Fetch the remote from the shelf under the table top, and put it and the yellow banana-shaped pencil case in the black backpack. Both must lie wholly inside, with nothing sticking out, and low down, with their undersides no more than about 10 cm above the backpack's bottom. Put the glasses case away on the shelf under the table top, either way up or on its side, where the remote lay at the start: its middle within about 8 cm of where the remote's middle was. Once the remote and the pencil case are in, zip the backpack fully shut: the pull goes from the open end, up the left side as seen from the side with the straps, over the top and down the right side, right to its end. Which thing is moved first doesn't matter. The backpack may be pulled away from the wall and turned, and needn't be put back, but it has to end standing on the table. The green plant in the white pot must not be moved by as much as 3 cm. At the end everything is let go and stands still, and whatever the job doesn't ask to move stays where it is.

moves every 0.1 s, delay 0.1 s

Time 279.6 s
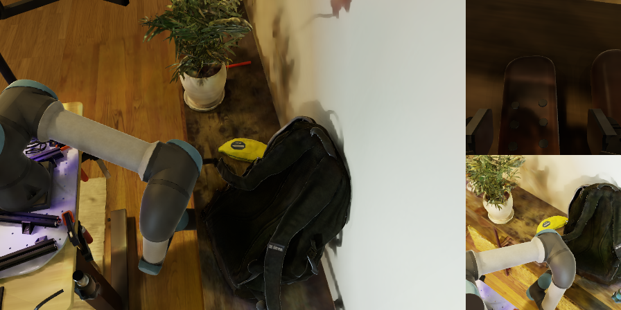C556 R504820397573563527535500406055

R500499504
R500499504
R499499504
R499499504
R499499504
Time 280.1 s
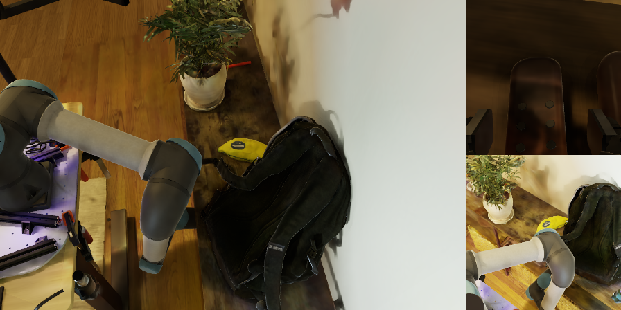C556 R504820398573563528535500406055

R499499503
R500499502
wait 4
R503510501500499500500
R507528502499499501500
R509538503499498502500
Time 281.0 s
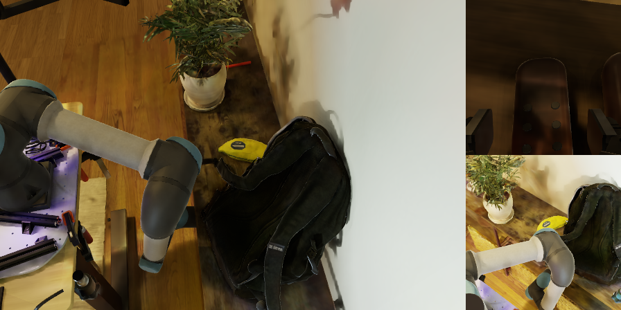C556 R504821399573563528535500407055

R508535503
R505526502
R502516501
R500509501
R500506500
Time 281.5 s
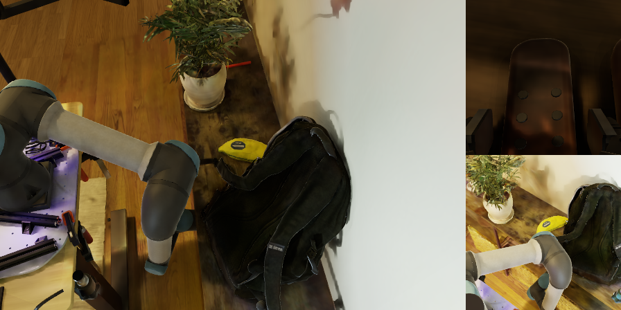C556 R506828399571564528537500407055

R499504500
R499503500
R499502500
hold
hold
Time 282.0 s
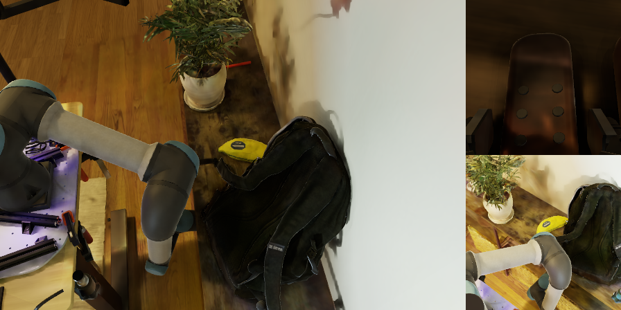C556 R506829400571564528537500407055

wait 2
R500500500500500500460
R500500500500500500460
R500500499500500500460
hold
R500500499500501500460
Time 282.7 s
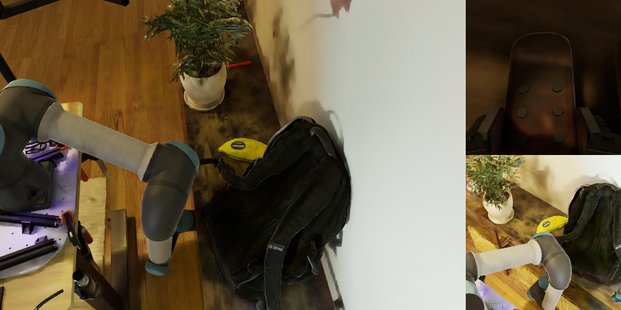C556 R506829400571564528537500407041

R499500499500501500460
R499500499500501500460
R500500500500500500460
R500500500
hold
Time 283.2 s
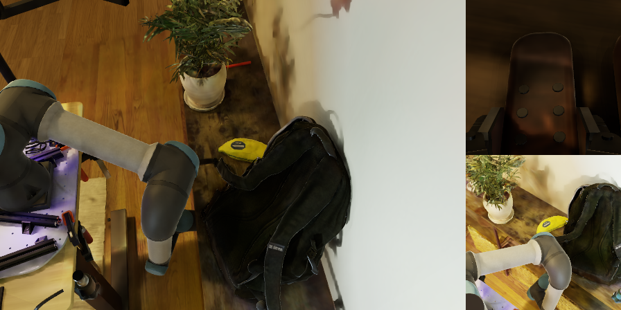C556 R506829399571564528537500407041

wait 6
R498497500500501499490
R493489500501503496490
R486476500502505491490
R477463500503507486490
R468450501504509482490
R462441501505510479490
R458438502505510479490
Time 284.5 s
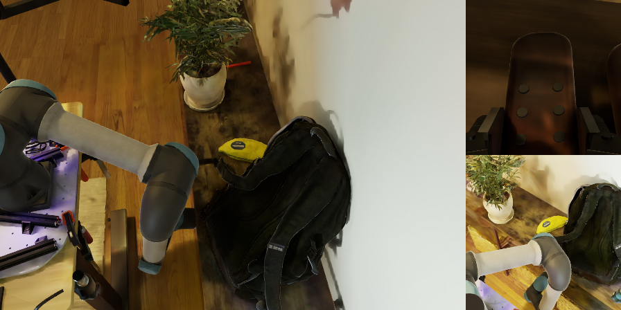C556 R501822400579556526532498405041

R460441502505509480490
R467452502504507484490
R477467501503505489490
R486480500502503493490
R492489500501502497490
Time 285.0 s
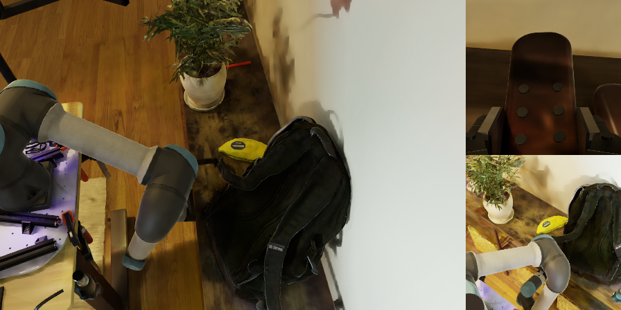C556 R491806400589540521524497403041

R496494499
R498497499
R499498500
R500498500
hold
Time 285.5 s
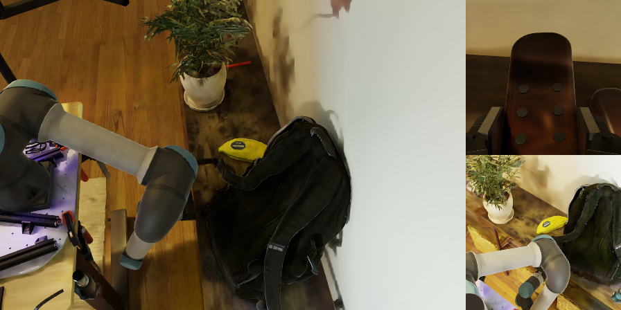C556 R489805400590538520523498403041

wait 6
R500501500
R501504501500499504490
R501508502499499508490
R500513505498498514490
R497517508497497520490
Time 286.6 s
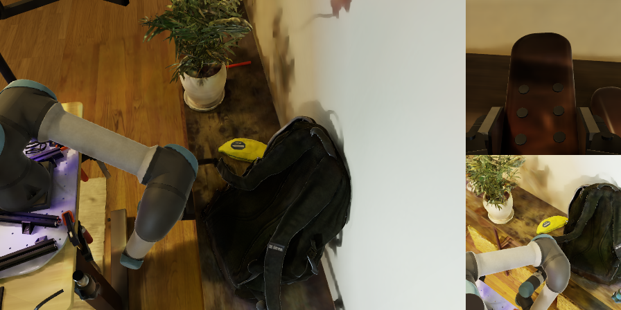C556 R490805400589541520523498403041

R491521511496495526490
R483524514495494531490
R472526517493492536490
R459525519492490540490
R445523521491488543490
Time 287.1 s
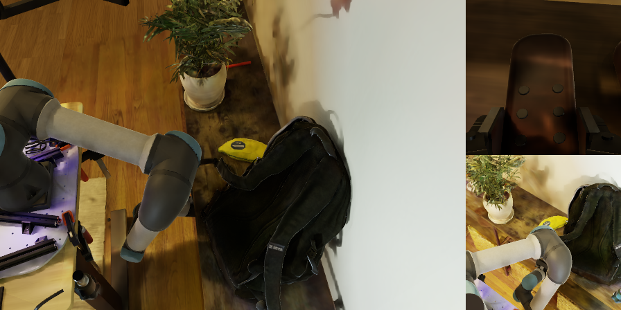C556 R487811404574564522528501404041

R430518522491486545490
R415511522491484546490
R402503520491482546490
R392495518491481545490
R385486515491480544490
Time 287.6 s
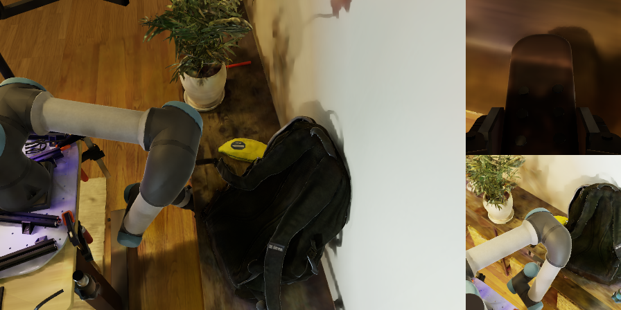C556 R463816411529593523541509409041

R383478511492480541490
R386472508493481538490
R393469504494483535490
R405469502496485530490
R421471500497487525490
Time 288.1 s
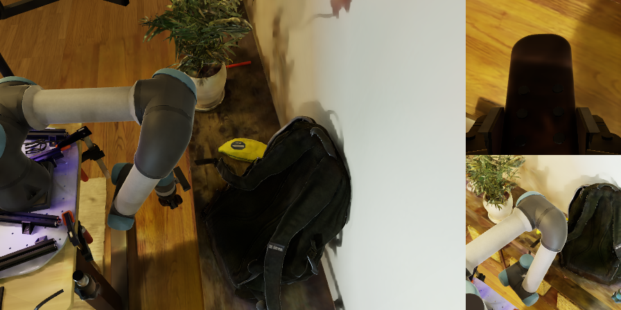C556 R433810414489598517551520417041

R441477499498491518490
R462485499499494511490
R478491499499496506490
R488495500499498503490
R494498500
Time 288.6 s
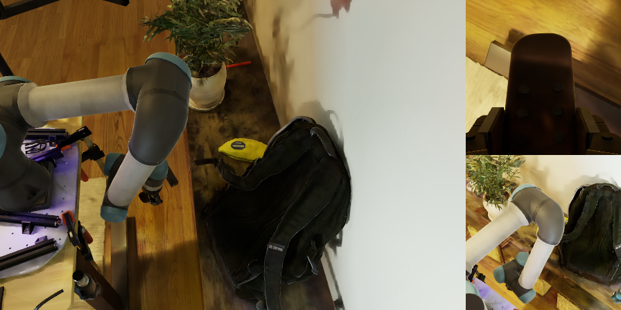C556 R417804414471595513555528421041

R496499500
R497499500
R498500500
hold
hold
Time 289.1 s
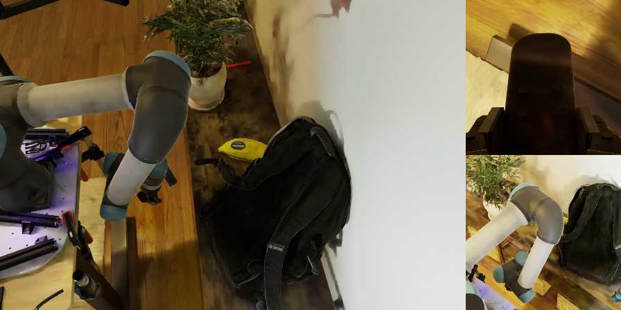C556 R416804414470594513555528421041

R503496499
R511486499498500498490
R523470499496500494490
R536450499492500490490
R546429500490501486490
R552409501488501482490
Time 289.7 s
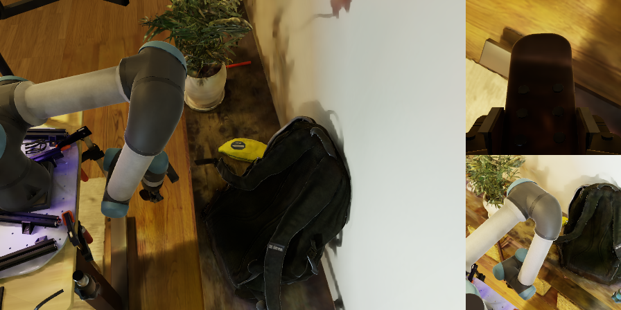C556 R420798413473596509556523420041

R553392503486502478490
R549379506486503475490
R535403505489503480490
R528398507490504478490
R520395507492505477490
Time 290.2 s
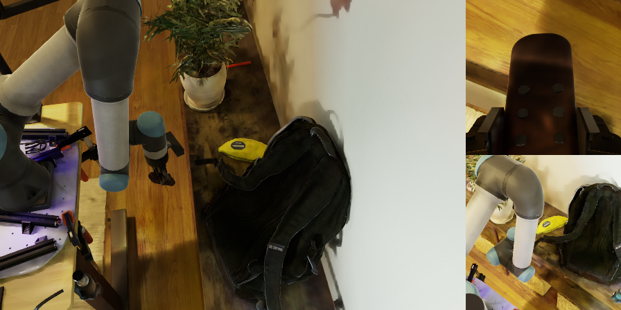C556 R435767414494600496557500418041

R514387507492505475490
R507385507494506474490
R499391506495506474490
R494404504497506476490
R491421502498505480490
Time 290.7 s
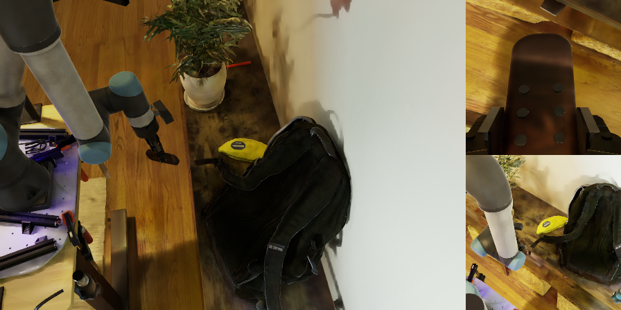C556 R439735416519597488550480416041

R492443501499504485490
R494463500499502490490
R497479500500501495490
R498489500
R500495500
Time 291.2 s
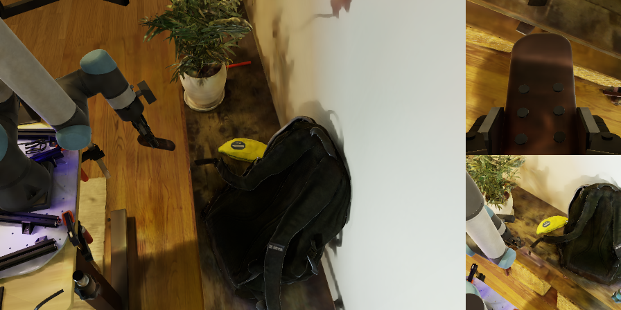C556 R437718417533593486543472414041

R500498500
hold
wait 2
R503501502500500499490
R510503506502501498490
R521506513504501495490
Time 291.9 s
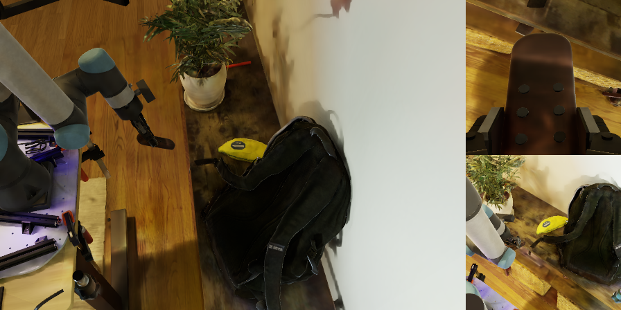C556 R437717417533593486543472414041

R534511520507501493490
R546516528510501490490
R556522535513501488490
R563528540515501486490
R566535543517501484490
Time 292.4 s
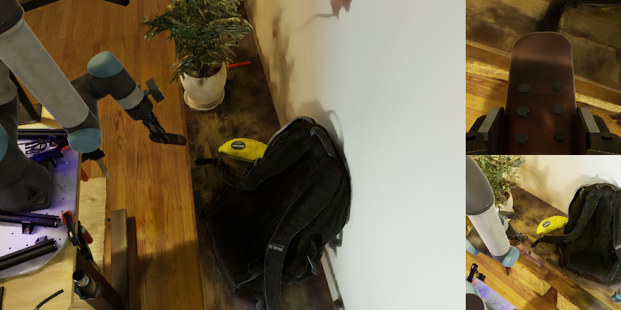C556 R447721423540591493540475412041

R566540545518501483490
R561545544519501482490
R554549543520500482490
R545551540520499482490
R535552536519499483490
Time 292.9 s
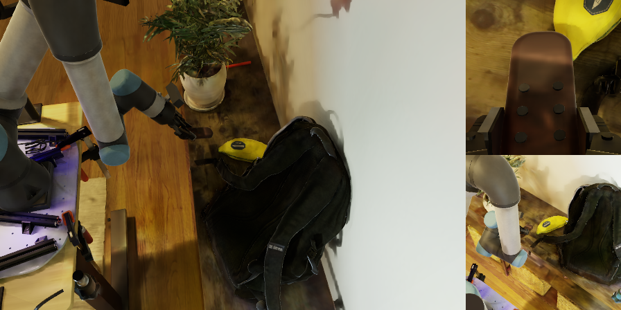C556 R466732436556583509536486408041

R525550531518498484490
R516546526516498485490
R509541521514498487490
R503534516511498489490
R500526511508499492490
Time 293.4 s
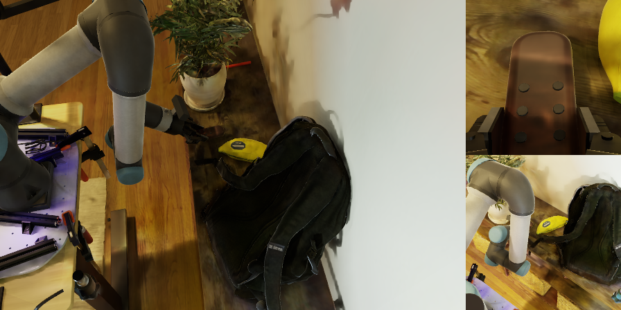C556 R473746445568570524536497407041

R499517506505499495490
R499511503503500497490
R500506502
R500504501
R500503501
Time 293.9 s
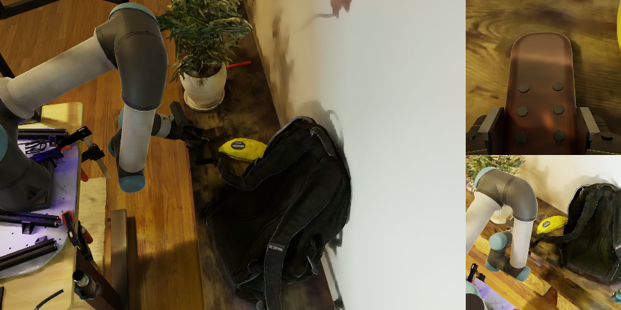C556 R473751447571564528537500407041

R500502501
hold
hold
hold
hold
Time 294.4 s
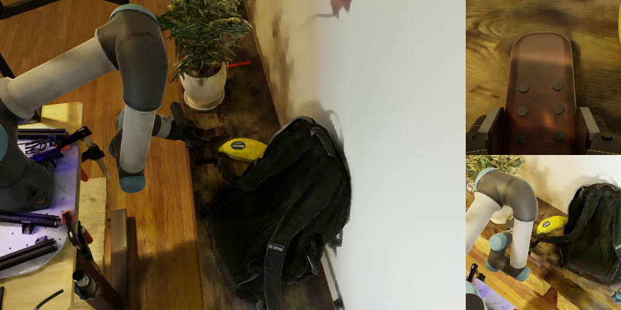C556 R473752448571564528537500407041

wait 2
R500500499500500500540
R500500499500500500540
R500500500500500500540
R500500500500500500540
R500500500500500501540
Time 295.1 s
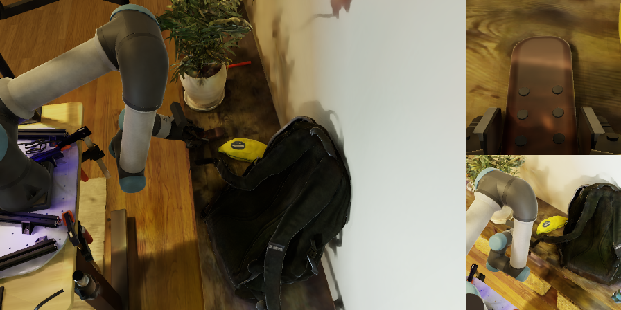C556 R473752448571564528537500407060

R500500500500500501524
R500500500500500500509
hold
hold
hold
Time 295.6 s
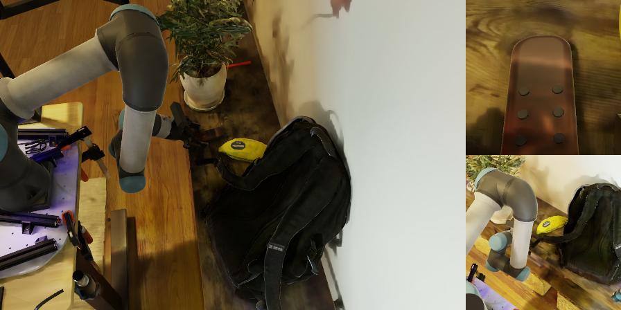C556 R473752448571564528537500407085

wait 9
R502499499500500501500
R506497499500502502500
R513493498500505504500
R521486497500509507500
R528479496500512509500
R533471495499516510500
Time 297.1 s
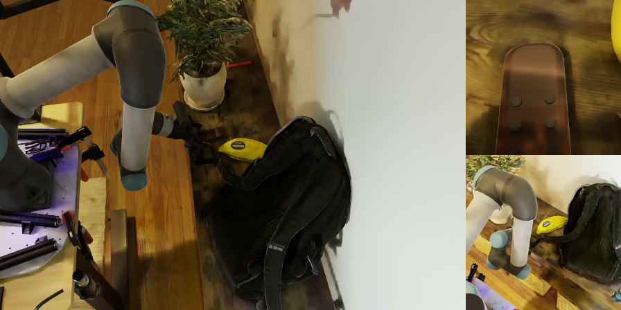C556 R475751447570567525533501406085

R536463494499518511500
R536455492498520511500
R533447490498522511500
R529441489497522511500
R523437487496522510500
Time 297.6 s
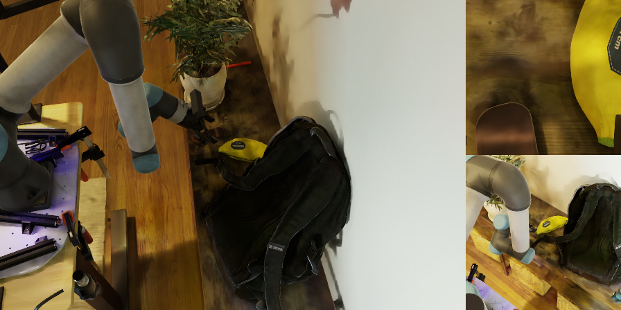C556 R485740444565575511514502401085

R517436487496521509500
R512437486496519507500
R507442487496517506500
R504450489497514504500
R502461492497510503500
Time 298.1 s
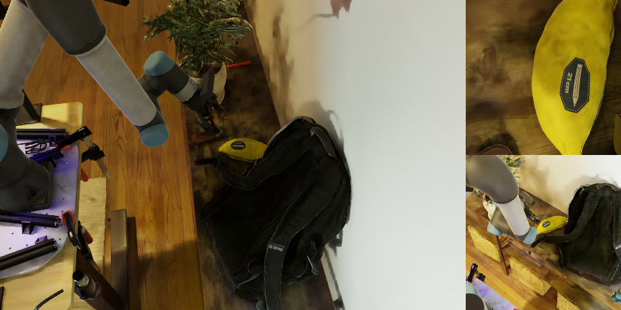C556 R490723440558581495493498400085

R502473495498507501500
R502483498499504501500
R502490500
R502493501
R502495501
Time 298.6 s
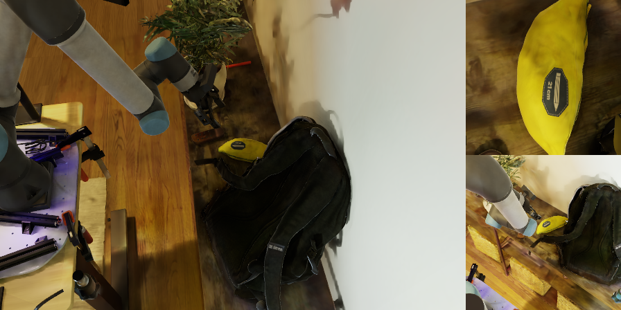C556 R490716438556582489486496401085

R502496501
R502497501
R502498501
hold
hold
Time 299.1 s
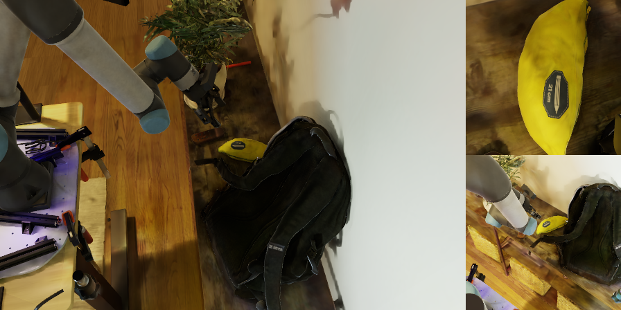C556 R490715439556582489486496401085

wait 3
R506509499500501502500
R522530497501503508500
R543559492501506515500
R560589485502510523500
R568608478503513528500
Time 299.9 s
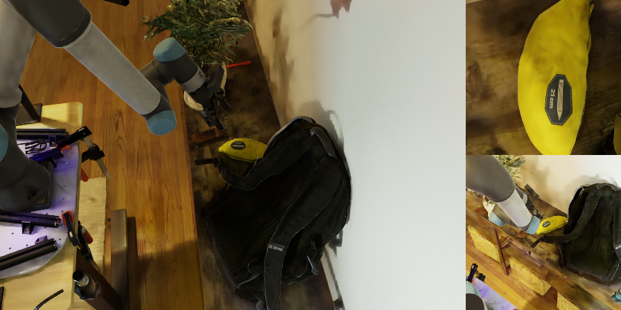C556 R495720438551585488484496401085

R554590480503511523500
R546587478503511522500
R533569481503509518500
R521550485502506513500
R512533490501504509500
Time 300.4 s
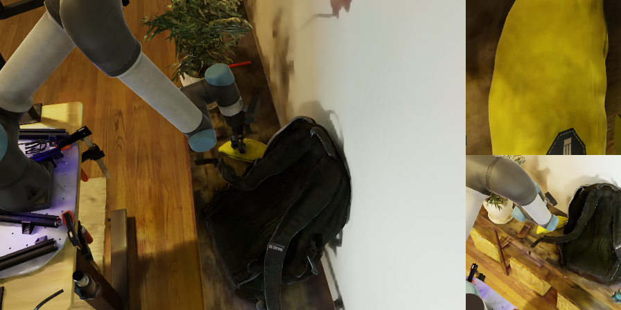C556 R513748432527595486474494404085

R506520493500502505500
R502511496500501503500
R500507497
R499505498
R499504498
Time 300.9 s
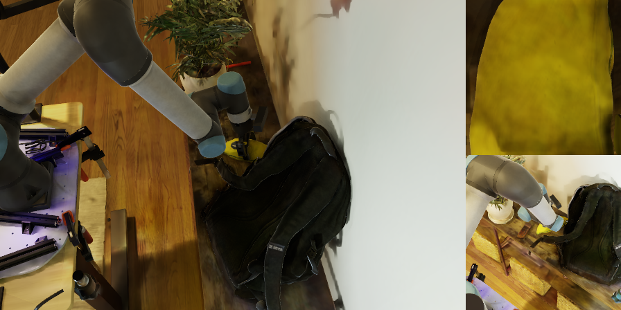C556 R514752431523596486472493404085

R499503499
hold
hold
hold
hold
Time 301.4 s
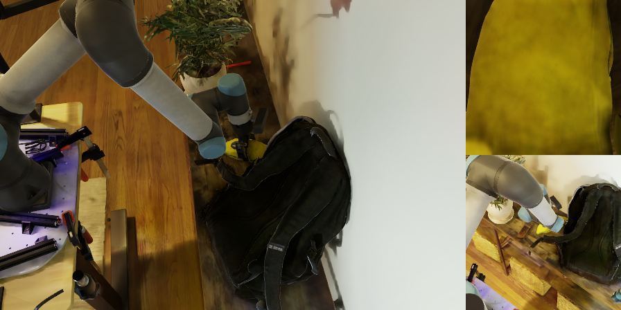C556 R514753431522596486472493404085

R500499500500500500460
R500499500500500500460
R500499500500500500460
hold
R499497500500500500460
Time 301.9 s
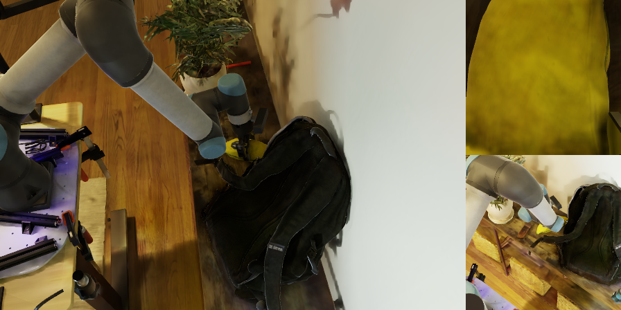C556 R514753431522596486472493404071

R498496500500500500460
R498497500500500500460
R499497500500500500460
R499497500
R499497500
R499498500
R499498500
hold
